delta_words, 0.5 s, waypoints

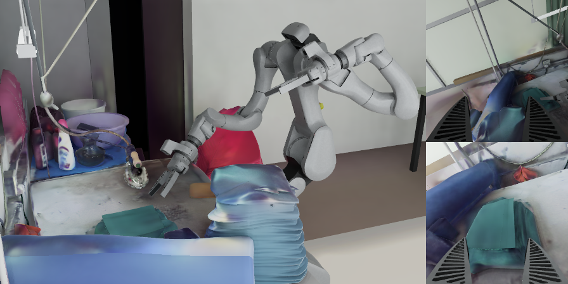R -217 824 1669, -53 62 -58, -46 36 81, 119. L 200 378 1505, -87 34 -35, -25 32 92, 119. Camera 956, 0 34 94, 100 0 0

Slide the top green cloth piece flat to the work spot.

R left 60 up 12 near 7 tipaway 13 ccw 4 tipleft 1
